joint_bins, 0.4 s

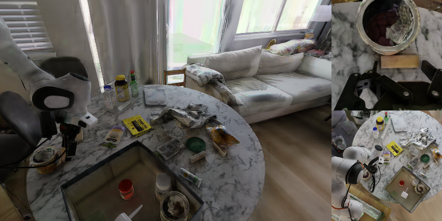R joints 19 19 -10 -141 21 137 8, 358 79 11, -40 14 -91, 33 95 0, 88. Camera 232 -527 556, 67 48 -57, 59 -81 1

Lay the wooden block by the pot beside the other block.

127 129 128 128 128 128 128 255
